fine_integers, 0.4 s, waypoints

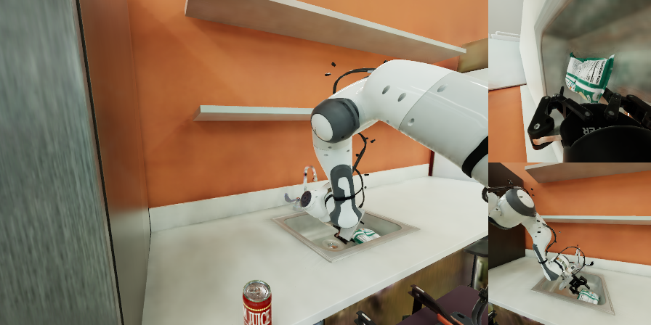R 541 -319 60, -5 -82 -57, -1 58 -82, 88. Camera -49 456 513, 92 -37 -13, -38 -93 -4
54087,-31934,6008,-247,-27505,14280,8757

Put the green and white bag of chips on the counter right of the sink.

53985,-33716,5163,-223,-27527,14054,8758
